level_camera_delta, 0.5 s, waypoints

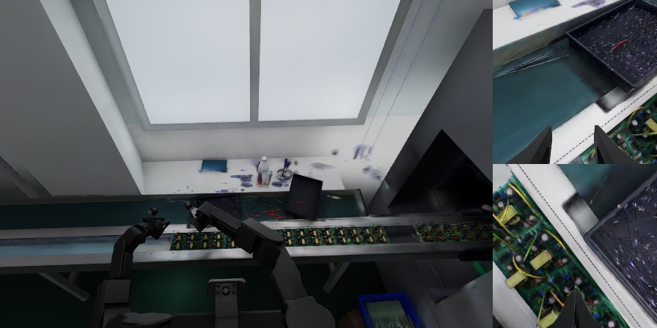R -242 1069 622, -31 94 13, 58 8 81, 0. L -405 1040 629, 47 52 71, 83 0 -55, 33. Camera 1141, -1 72 70, 100 2 0

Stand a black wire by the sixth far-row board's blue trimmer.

R499520490500499499499 L504501501500500500501
